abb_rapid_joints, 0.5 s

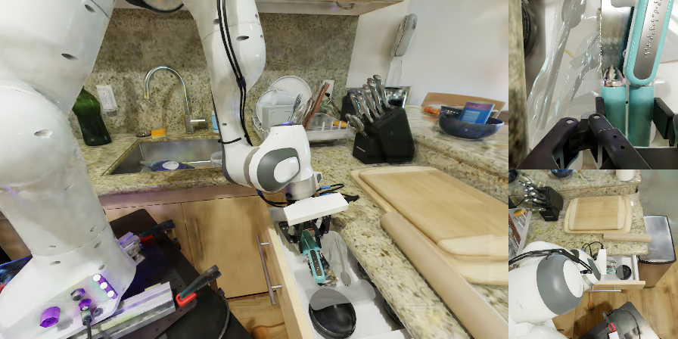R joints 1 32 -26 -141 -15 179 -59, 438 -248 -92, 5 -28 -96, -78 58 -21, 50. Camera 35 -435 368, 63 63 -46, 71 -71 0
MoveAbsJ [0.7,32.4,-25.6,-140.6,-15.3,178.8,-58.6], vmax, fine, tool0;
g_MoveTo 49.5;

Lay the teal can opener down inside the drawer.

MoveAbsJ [-1.5,32.1,-23.7,-141.0,-15.1,179.4,-58.6], vmax, fine, tool0;
g_MoveTo 9.7;
